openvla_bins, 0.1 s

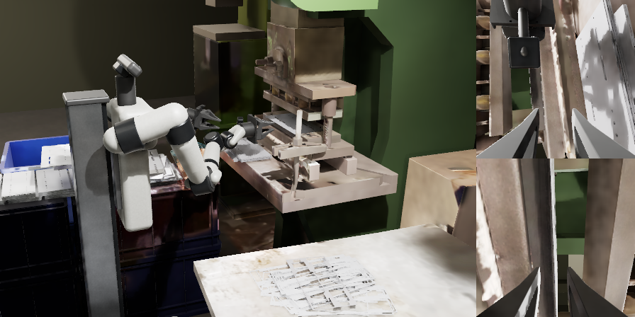R 129 -125 2127, 88 -15 46, 3 -93 -36, 24. L -84 -141 2225, 92 30 -24, -20 91 37, 29. Camera 915, 0 -94 -34

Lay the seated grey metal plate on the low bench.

129 127 130 127 134 129 69 128 128 128 128 128 128 84
